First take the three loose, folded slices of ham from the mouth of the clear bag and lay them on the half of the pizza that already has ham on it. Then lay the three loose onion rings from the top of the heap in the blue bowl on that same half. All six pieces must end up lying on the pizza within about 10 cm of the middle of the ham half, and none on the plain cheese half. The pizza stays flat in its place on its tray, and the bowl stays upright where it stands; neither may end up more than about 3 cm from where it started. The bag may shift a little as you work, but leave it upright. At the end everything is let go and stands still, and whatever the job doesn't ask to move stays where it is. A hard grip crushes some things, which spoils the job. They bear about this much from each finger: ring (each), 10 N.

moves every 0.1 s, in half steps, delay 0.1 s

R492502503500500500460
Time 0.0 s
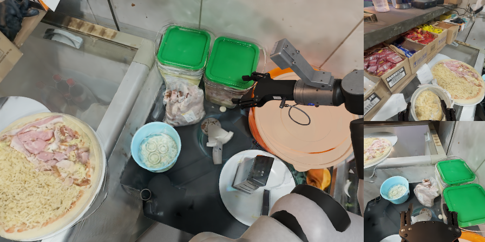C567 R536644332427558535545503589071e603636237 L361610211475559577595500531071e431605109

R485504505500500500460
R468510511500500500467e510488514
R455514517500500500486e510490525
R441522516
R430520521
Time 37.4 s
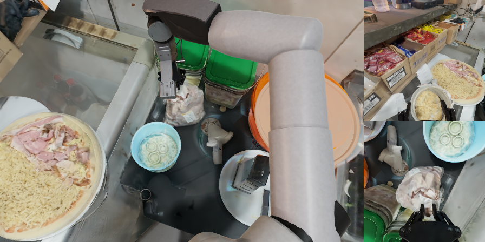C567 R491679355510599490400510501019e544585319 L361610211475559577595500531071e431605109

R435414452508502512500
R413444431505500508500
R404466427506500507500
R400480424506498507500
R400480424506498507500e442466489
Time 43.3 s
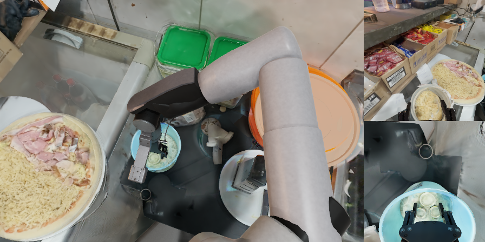C567 R473708304496599489405500530050e541596320 L361610211475559577595500531071e431605109

R500532496
R500518496500500500495
R501508496500500500495
R501504498500500500494
R501504498501500498494
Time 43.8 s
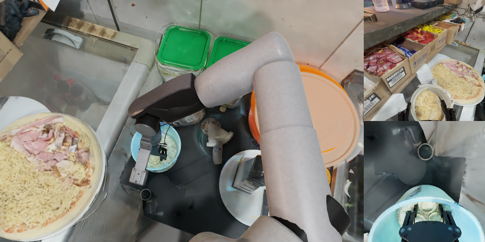C567 R473713303496599488404499529047e539599320 L361610211475559577595500531071e431605109

R503504499501500498494
R503504499500498500494
R503502499
R503502499
R503502499
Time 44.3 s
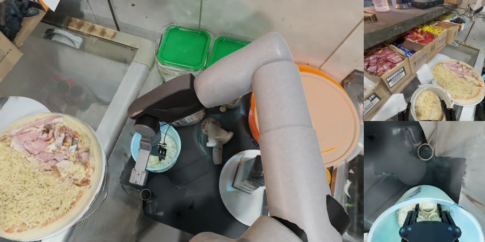C567 R472713303496599489404499529040e540599320 L361610211475559577595500531071e431605109

R503502499
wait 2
R504480501
R505458504
R498424512
R494400517e544470497
R488400519e544474497
R489410517
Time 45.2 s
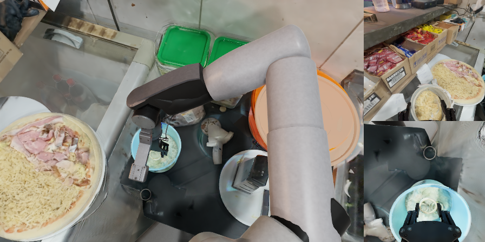C567 R475699304498599488404502528040e545594320 L361610211475559577595500531071e431605109

R489446511
R488476508
R493492502
R494492504
R494492504
R494492504
R495494502
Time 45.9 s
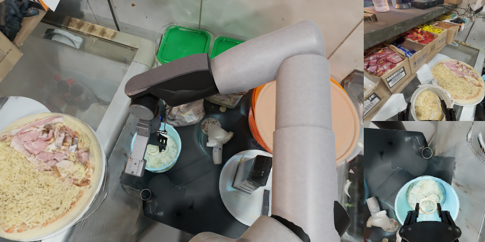C567 R474691305497599489404500528040e549591320 L361610211475559577595500531071e431605109

R497498501
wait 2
R487480500
R477462500501502503500
R455436500506500507500
R446418497508500507500
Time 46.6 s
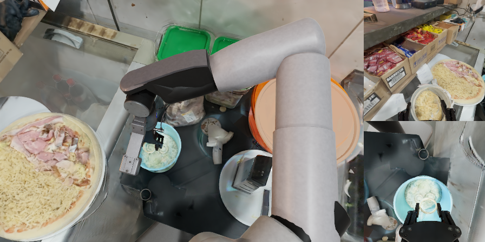C567 R471685305495599489405499530040e548589319 L361610211475559577595500531071e431605109

R425410495507498509500
R412414497507498509500
R396430497509500510500
R387442494509500510500
R382460490508500507500
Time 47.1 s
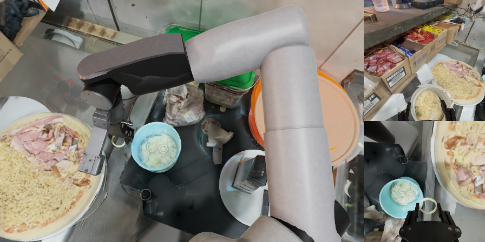C567 R450665304488599496405490530040e535581318 L361610211475559577595500531071e431605109

R379474491508500507500
R378482488508498507500
R378486488508500507500
R378486488505500508500
R378488488505500508500
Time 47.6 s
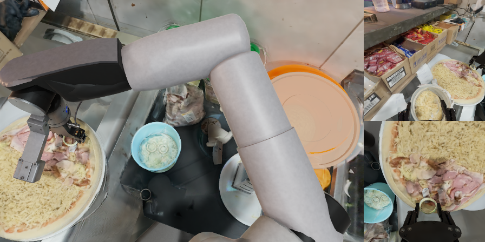C567 R419658303481598503406481529040e511580311 L361610211475559577595500531071e431605109

R399504490506500507500e415510447
R421518487e429516450
R442536495
R453546495
R467548496
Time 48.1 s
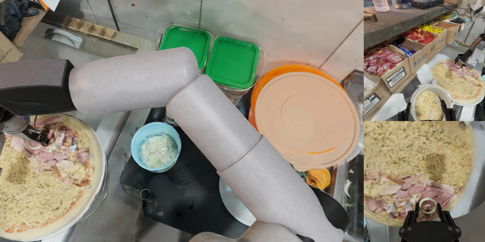C567 R397660301476597506407476529040e493584299 L361610211475559577595500531071e431605109

R475544497
R488528498
R497514497
R500506500502500501509
R500506500502500501509
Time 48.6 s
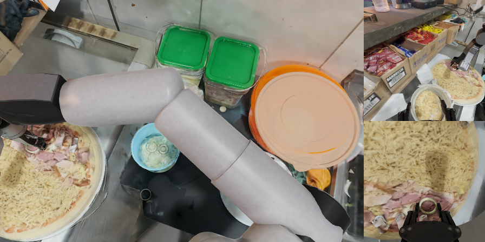C567 R392666301477597505407476529041e487589295 L361610211475559577595500531071e431605109

R502504501501498498506
R501504503
hold
hold
hold
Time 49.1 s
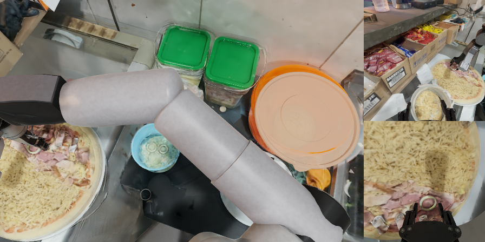C567 R393666301477597506407476528048e488588295 L361610211475559577595500531071e431605109

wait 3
R505478498
R511456498
R535442505502492501500
R555444508504482500500
R591470515508464495500
